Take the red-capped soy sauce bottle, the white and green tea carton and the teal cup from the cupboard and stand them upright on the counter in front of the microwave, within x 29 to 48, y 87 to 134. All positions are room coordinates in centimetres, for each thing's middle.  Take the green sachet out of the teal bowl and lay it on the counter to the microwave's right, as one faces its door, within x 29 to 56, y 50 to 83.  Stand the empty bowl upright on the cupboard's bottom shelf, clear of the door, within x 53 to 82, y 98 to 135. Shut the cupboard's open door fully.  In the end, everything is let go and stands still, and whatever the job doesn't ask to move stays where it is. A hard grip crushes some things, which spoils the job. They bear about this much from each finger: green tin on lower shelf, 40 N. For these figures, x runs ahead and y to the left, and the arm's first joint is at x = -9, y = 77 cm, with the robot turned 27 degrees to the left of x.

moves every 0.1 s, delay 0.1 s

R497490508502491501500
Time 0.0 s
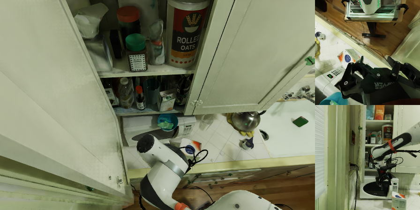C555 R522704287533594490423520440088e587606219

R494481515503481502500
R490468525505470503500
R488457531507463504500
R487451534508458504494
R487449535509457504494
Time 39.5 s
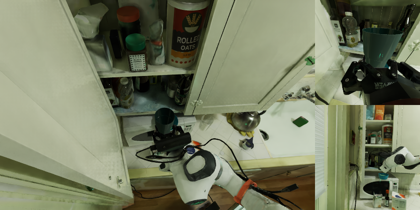C555 R510664337473525593596499528075e598606203

R505534434500497501490
R493547448
R481557470500498502490
R470563485500498503490
R462566496500497503490
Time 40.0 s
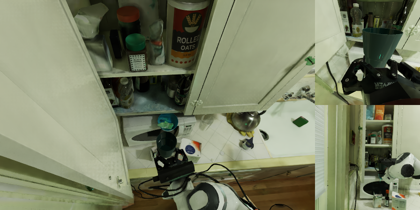C555 R512676314471525592595497530075e606611187

R455569501499496503490
R450571504498496503490
R446572504498495503490
R443571505498495503490
R441572506498495504490
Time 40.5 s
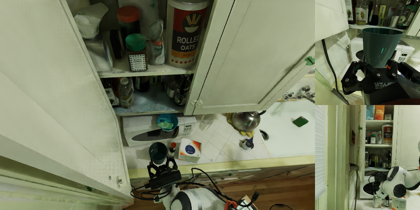C555 R502703312471524593595496531075e591607207

R441574506497495504490
R441575505497495504490
R441576509497495504490
R440576512498495504490
R441573522498496504490
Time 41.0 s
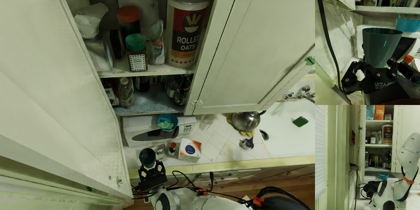C555 R488727313469524592594496533075e571612233

R442571531498497504490
R446567538498497504490
R450563542499497504490
R461555531500497504490
R470547519500497504490
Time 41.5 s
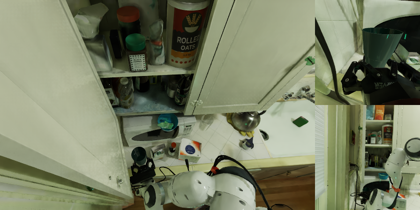C555 R475750324468526591594497534075e556628254

R476534507500497504490
R479521501500496504490
R481510500501496504490
R484504500501496504490
R485502500501496504514
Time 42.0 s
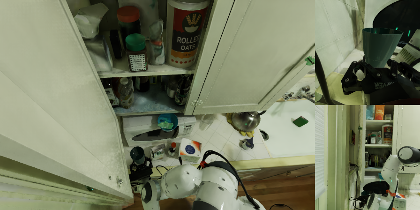C555 R472760327469527591594497533075e550638261

R486502500501496504514
R487503500501496504514
R487503499501496504506
R489504499500497503500
R493504499
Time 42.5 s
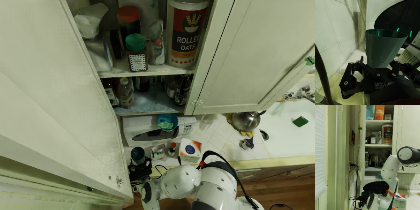C555 R470760327467525591594498535088e549638261

R496503499
R498502500
hold
hold
hold
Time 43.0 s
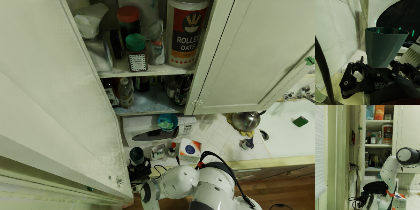C555 R468761327465525590593500536088e549639260

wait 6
R509495486
R517490473
R530480459498501500500
R541468451497502501500
R552453451496505501489
R559444453495506502489
R564440454493507502486
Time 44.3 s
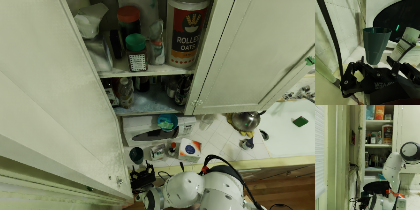C555 R475757314465530589593502535081e553631254

R567439456492507502494
R570439458492507501488
R571440459493507501493
R572439464493507502488
R573437470493508502493
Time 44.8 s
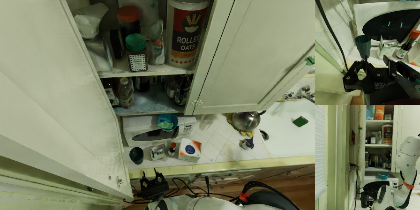C555 R493740298471541586595509528062e571612231

R573435485492508501488
R573433499492509501493
R569434517491509502490
R564438529491509502495
R559444537490508502492
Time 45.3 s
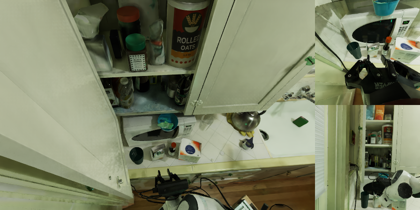C555 R512722295476553582597515518048e596606203

R554450541490508501495
R550455543489508501492
R547458544488507500495
R543460545488506500492
R540461546487505500495
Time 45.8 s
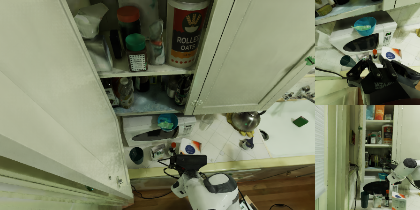C555 R532699314483564575598522503034e609610191

R530467551488505500494
R521474555488504499500
R503488561490503498500
R488501567492501496500
R479512563494501495500
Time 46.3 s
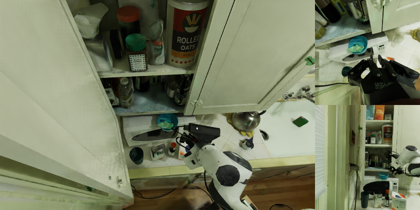C555 R541684334484571569596527495027e617610200

R475517558495500495500
R479516540496500496500
R487513525497499497500
R494509512498499497500
R498506505498499498500
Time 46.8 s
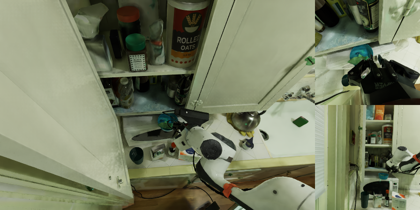C555 R535686350487573567597524493027e605606216

R500505501498499498500
R500505500498499498500
R500506500
R500505500
R500504500
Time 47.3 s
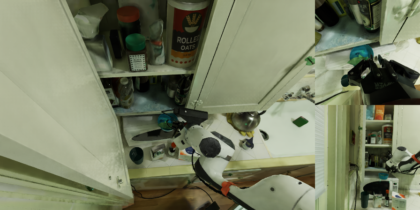C555 R535687351487574566597523494027e604606217

R500502500
hold
hold
hold
hold
